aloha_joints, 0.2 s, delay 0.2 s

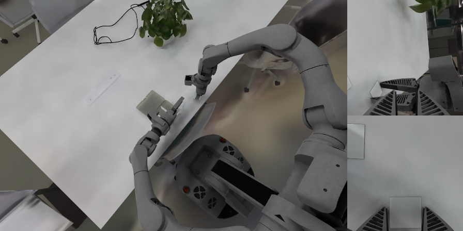R joints 51 -41 -135 -85 116 -53 -10, 481 -263 16, 0 0 -100, 49 -87 0, 50. L joints -4 38 80 -71 -125 44 -20, 512 -122 140, 10 -95 -29, -8 -30 95, 28. Camera 308 199 1093, 18 -23 -96, -78 -63 0
[-0.068, 0.663, 1.394, -1.233, -2.186, 0.759, -0.344, 0.24, 0.892, -0.709, -2.352, -1.484, 2.025, -0.931, -0.168, 0.42]

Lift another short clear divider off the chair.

[-0.068, 0.663, 1.394, -1.233, -2.186, 0.759, -0.344, 0.25, 0.886, -0.702, -2.351, -1.473, 2.021, -0.930, -0.161, 0.38]
